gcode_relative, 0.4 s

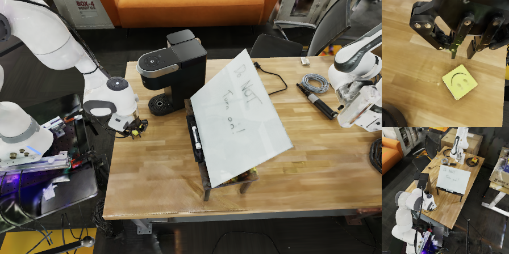R 406 -106 37, -1 0 -100, -100 7 1, 29. Camera 423 -711 952, 22 50 -84, 92 -40 0

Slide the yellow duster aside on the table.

G91 G1 X2.5 Y37.0 Z-5.7 A0.0 B0.0 C0.0 S29.1
